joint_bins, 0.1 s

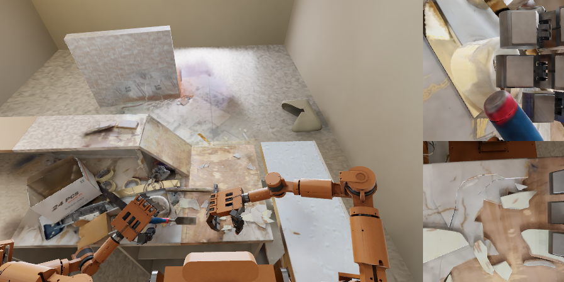R joints 14 78 -30 -87 12 -20 94, 326 -73 76, -35 -47 -81, -71 -43 55, 81, tips -131 -41 141, -185 -135 130, -161 -164 126, -133 -187 114. L joints -149 -13 23 120 -73 55 -145, 354 309 105, 20 4 -98, 97 13 20, 13, tips -136 63 125, -132 103 117, -85 106 114, -60 128 102. Camera -61 13 1129, 67 0 -74, -1 -100 -2

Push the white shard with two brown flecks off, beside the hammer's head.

124 128 128 128 127 129 126 181 128 128 128 128 128 128 128 128 128 128 128 128 128 128 128 128 128 128 128 25 128 128 128 128 128 128 128 128 128 128 128 128
